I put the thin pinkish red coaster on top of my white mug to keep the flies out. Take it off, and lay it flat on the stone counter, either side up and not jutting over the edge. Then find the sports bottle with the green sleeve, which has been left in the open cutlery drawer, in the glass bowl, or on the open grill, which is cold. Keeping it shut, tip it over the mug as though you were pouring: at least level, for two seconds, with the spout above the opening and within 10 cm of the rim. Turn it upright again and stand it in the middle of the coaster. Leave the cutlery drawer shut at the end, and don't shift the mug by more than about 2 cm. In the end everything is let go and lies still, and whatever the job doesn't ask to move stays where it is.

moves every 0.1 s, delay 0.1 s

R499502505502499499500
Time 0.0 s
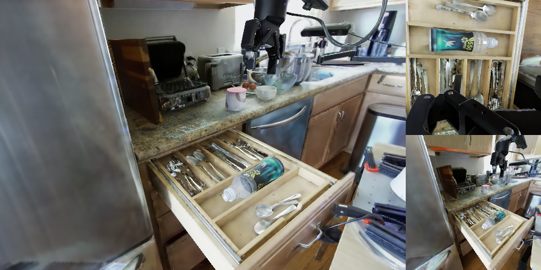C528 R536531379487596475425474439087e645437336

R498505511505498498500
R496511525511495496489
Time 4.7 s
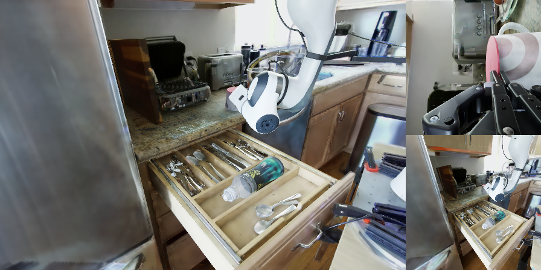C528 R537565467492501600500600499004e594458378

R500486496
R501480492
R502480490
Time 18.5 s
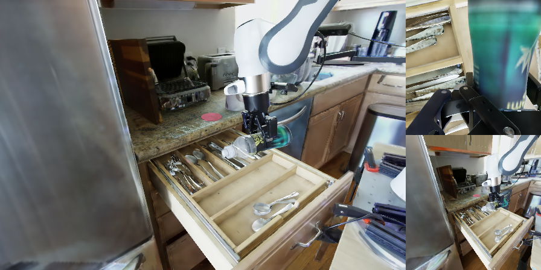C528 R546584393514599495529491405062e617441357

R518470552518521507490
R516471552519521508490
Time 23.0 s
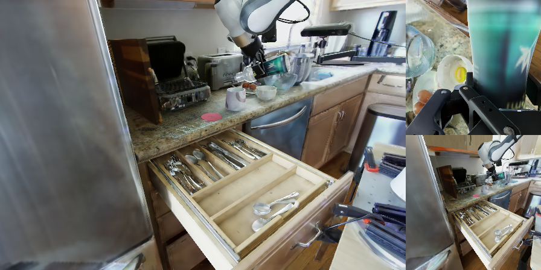C528 R565545468556575537480555419062e616447377

R481511494508500507490
R475514492511500511490
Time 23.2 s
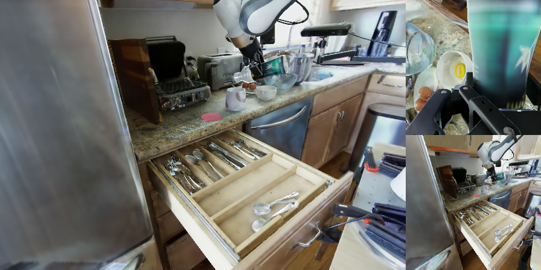C528 R562546467554575539478557421062e615447376

R466517488516500515490
R462517487518501518490
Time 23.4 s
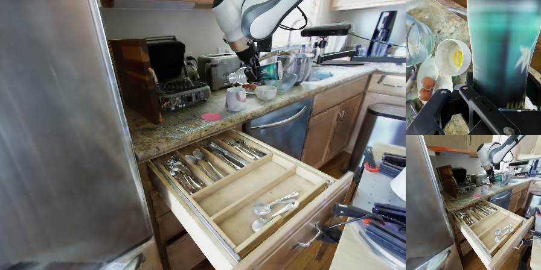C528 R554550465545575548470563428062e615446375

R462517489518500520490
R465515491517500521490
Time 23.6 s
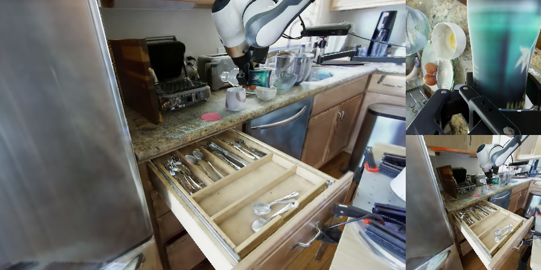C528 R547553463537574556463567435062e614446373

R468510494517501522490
R469507494516501523490
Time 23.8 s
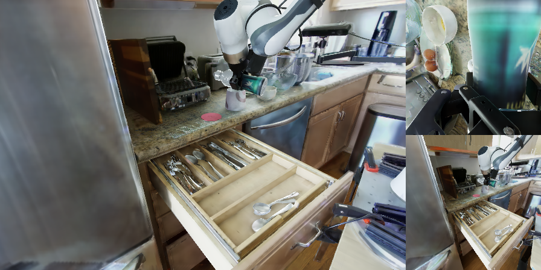C528 R538556461523571567449567446062e613446372

R471505495515501523490
R473504496515500523490
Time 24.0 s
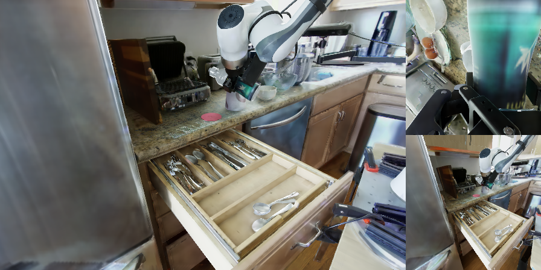C528 R531556460512566575437563454062e612446372

R475502497515500524490
R476501497514500524490
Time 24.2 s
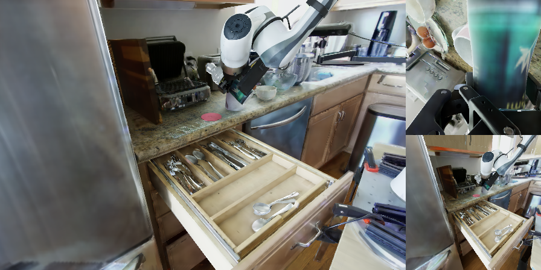C528 R525556459502558582427556462062e611446372

R479500498513500524490
R478499498513500524490
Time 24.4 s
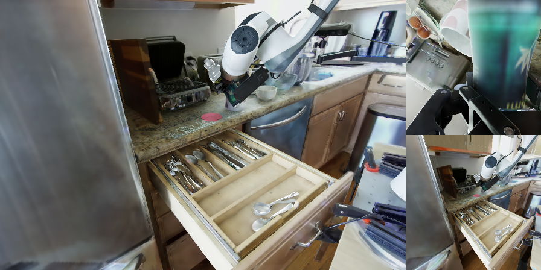C528 R521556459493549587418546467062e610447373

R478500497513500524490
R478501498513500525490
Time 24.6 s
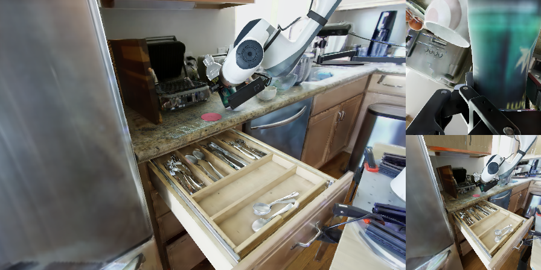C528 R516555458485538591410534471062e607449374

R480504498512500523490
R482507498511500520490
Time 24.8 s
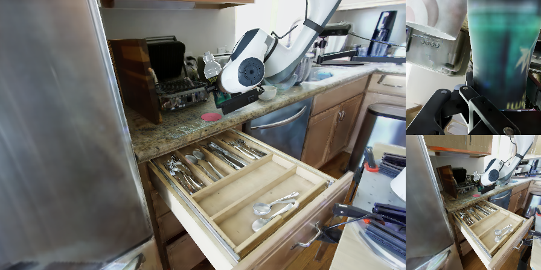C528 R512555458480529594406523473062e605451376

R486508499509500516490
R487510500507500513490
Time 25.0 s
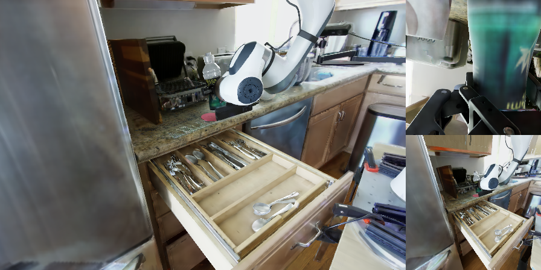C528 R508557458477516596404510475062e600456380

R492513500505500510490
R493513500504500507490
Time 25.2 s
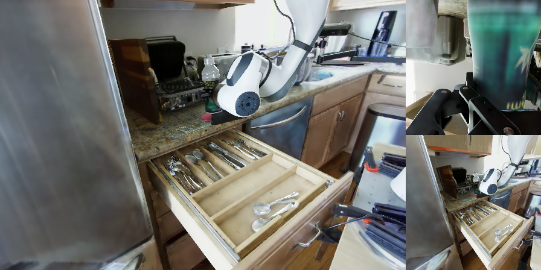C528 R506559458476512596403505475062e597458382

R497512499502500503490
R499508500
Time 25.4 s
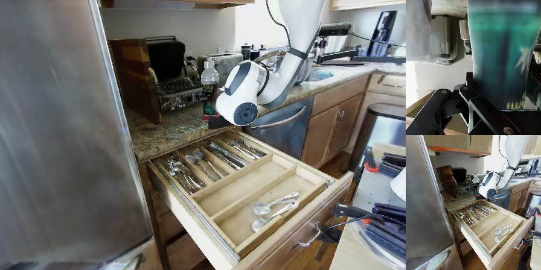C528 R505563457476508597403502475062e594462384

R500504500
R501503501e503503507
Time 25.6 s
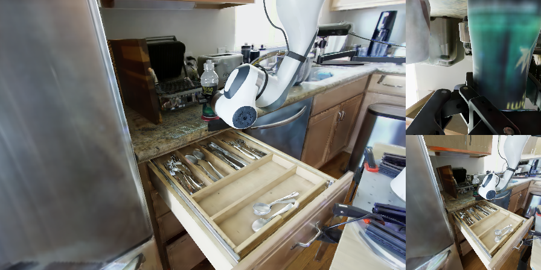C528 R505563458476508597403502475062e594463384

R501503500e503503507
R502502501
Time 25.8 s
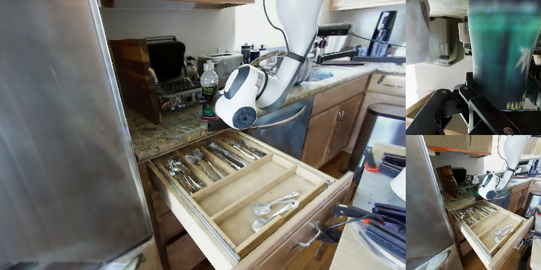C528 R505564458476508597403501475062e594463385

hold
hold
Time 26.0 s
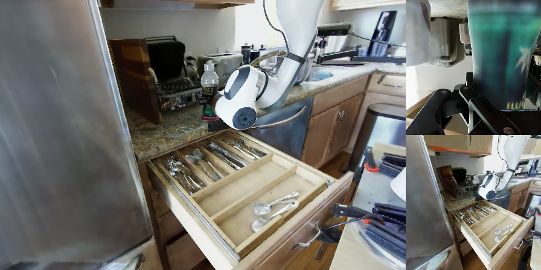C528 R505564458476508597403501475062e594464386

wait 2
R501502499
R500503500
R500504500500500501524
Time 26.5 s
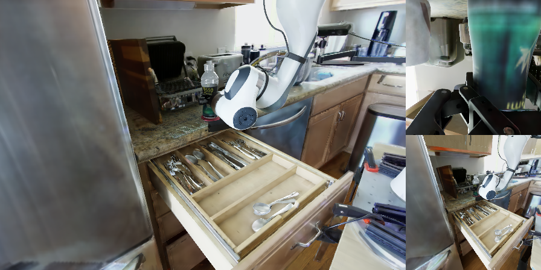C528 R505564458475508597403502475062e594463386

R500504500500500501524
R500504500500500500524
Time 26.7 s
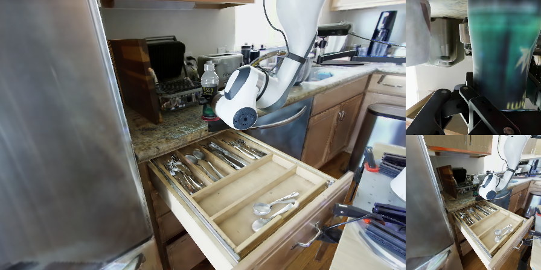C528 R505564457476508597403501475069e594464386

R500502500500500500518
R501500493500500500510e504501505
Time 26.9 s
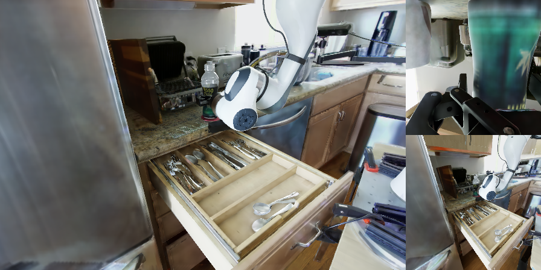C528 R505565458476508597403501475085e594464386

R503500486e505499503
R509496470
